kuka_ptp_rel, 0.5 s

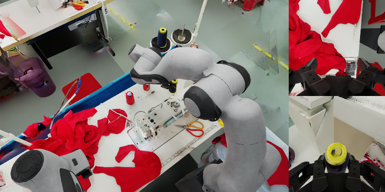R joints 1 36 -2 -96 -28 92 104, 519 -382 128, -56 -48 -67, -66 75 2, 39. L joints 1 -40 0 -154 0 113 45, 324 265 297, -3 1 -100, -100 0 3, 85. Camera 143 91 1037, 40 -28 -88, -57 -82 0

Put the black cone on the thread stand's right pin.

R: PTP_REL {A1 -0.04, A2 -11.95, A3 0.21, A4 -9.37, A5 -13.08, A6 9.56, A7 -15.92}
R: GRIP(0.0)
